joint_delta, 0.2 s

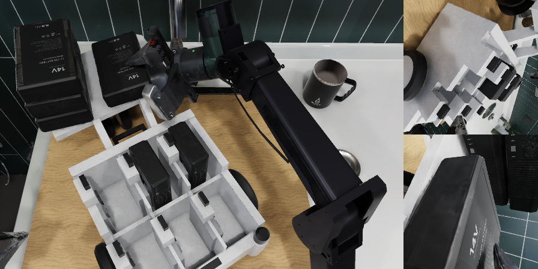R joints 26 120 128 -45 -42 -114, 439 57 255, 20 87 -45, 18 42 89, 59. L joints -59 46 84 -85 -18 -125, 134 203 269, 57 -41 -71, 75 -10 66, 0. Camera 7 -26 753, 51 -5 -86, -3 -100 4

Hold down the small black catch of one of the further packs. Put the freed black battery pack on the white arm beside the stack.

R480477465449493490499
